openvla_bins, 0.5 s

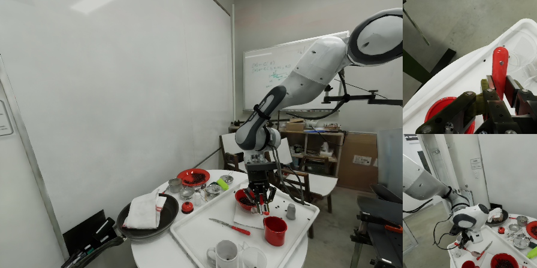R 239 299 623, 5 92 -38, -100 7 4, 15. Camera 649, -6 -97 -25

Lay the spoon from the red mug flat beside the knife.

101 158 151 164 64 121 0
